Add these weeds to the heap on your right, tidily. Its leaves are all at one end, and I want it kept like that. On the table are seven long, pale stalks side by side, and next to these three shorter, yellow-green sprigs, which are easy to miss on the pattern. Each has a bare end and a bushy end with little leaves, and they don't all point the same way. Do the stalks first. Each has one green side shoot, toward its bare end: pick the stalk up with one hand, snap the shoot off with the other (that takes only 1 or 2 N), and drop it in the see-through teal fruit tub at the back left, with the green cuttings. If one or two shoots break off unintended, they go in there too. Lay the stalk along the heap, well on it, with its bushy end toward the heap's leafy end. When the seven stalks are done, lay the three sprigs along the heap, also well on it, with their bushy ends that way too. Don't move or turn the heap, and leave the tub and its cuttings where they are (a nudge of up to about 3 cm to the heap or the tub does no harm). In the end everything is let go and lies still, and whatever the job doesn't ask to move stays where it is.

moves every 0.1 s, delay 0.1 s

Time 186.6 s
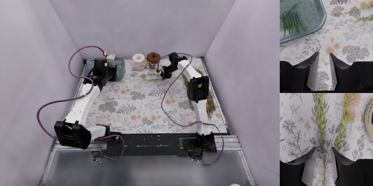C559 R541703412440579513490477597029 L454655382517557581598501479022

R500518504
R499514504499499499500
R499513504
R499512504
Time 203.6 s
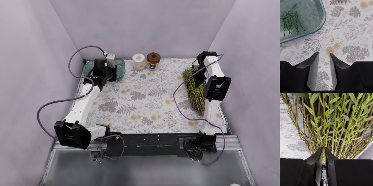C559 R603697382498599489600502501006 L454655382517557581598501479022

R505489521510498498495
R504483518511498498495
R504481515510499498495
R504481512509499498495
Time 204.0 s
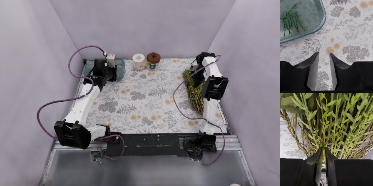C559 R603701385498600490600502502006 L454655382517557581598501479022

R504481512509499498495
R503481512509499498495
R503481511508499498495
R503482510508499499495
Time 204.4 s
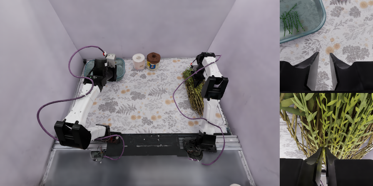C559 R604700386499600492600501503006 L454655382517557581598501479022

R502484507506500499495
R500488503504500500495
R499492500
R499496500
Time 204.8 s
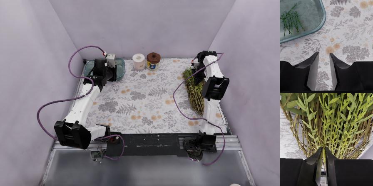C559 R604697388500600498600500503006 L454655382517557581598501479022

hold
R499503498
R499503498
R499503498
R499503498
R499503498
R499503498
R499503498
R499503498
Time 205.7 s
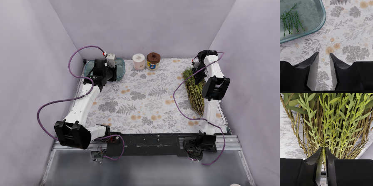C559 R604696389500600499600500503006 L454655382517557581598501479022

R499502499
hold
hold
hold
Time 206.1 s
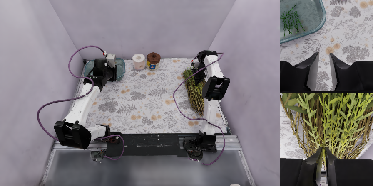C559 R604696388500600498600500503006 L454655382517557581598501479022

R500500501500500500521
R500500501500500500521
R500500501500500500519
hold
hold
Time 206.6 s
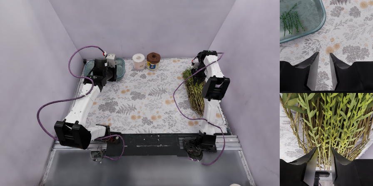C559 R604696388500600498600500503026 L454655382517557581598501479022

hold
hold
R500493496
R499484493
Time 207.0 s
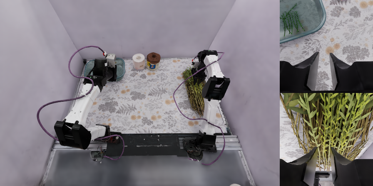C559 R604695389500600499600500503026 L454655382517557581598501479022

R499469487506500500500
R498458480513500501500
R497450474523500501500
R497438482535500501500
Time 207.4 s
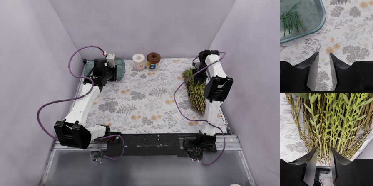C559 R604692384500600497600500503026 L454655382517557581598501479022

R499443491538500500500
R499455497535499500500
R500473503526499500500
R499484503518499501500
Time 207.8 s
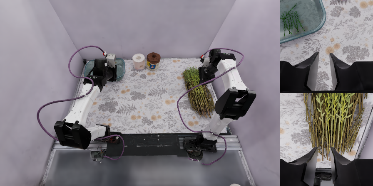C559 R602671372500596529600500503026 L454655382517557581598501479022

R501492507512499501500
R501496508508499500500
R501498508506499500500
R501500506504499500500
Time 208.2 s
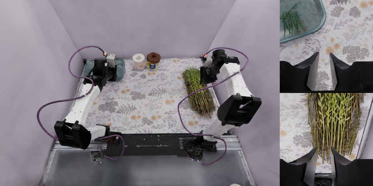C559 R602668372499592538600500503026 L454655382517557581598501479022

R501500505504499500500
R501500505503499500500
R501499504503500500500
R501497503
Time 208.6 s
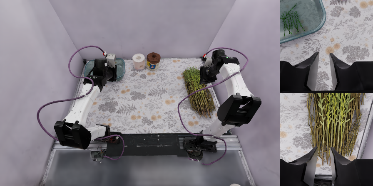C559 R602669373499592539600500503026 L454655382517557581598501479022

R500498502
hold
hold
hold
